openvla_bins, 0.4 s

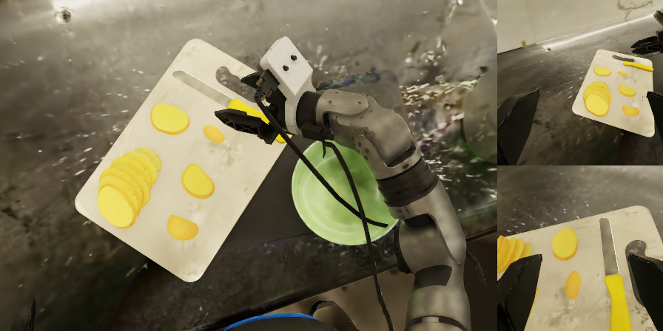R -17 -90 810, -84 -21 50, 49 -69 53, 65. L -253 125 594, 27 -81 52, 96 24 -12, 82. Camera 842, 0 -25 -97

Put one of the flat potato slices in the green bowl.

97 133 143 135 159 113 202 128 128 128 128 128 128 255
